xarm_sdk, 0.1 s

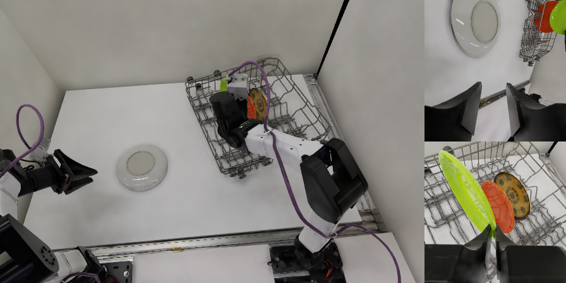R 447 -164 193, 89 -33 -31, -30 -94 15, 5. L 254 313 166, 58 -58 -58, 23 -57 79, 39. Camera -118 -34 846, 56 -3 -83, -8 -100 -2
right.set_servo_cartesian([446.9, -164.2, 193.2, 154.3, -69.8, 6.8])
right.set_gripper_position(53)
left.set_servo_cartesian([254.2, 313.4, 166.5, 126.1, -11.4, 36.8])
left.set_gripper_position(392)

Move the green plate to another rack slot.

right.set_servo_cartesian([445.0, -157.5, 188.5, 153.3, -66.3, 7.2])
right.set_gripper_position(0)
left.set_servo_cartesian([254.3, 313.5, 166.5, 126.1, -11.5, 36.8])
left.set_gripper_position(397)
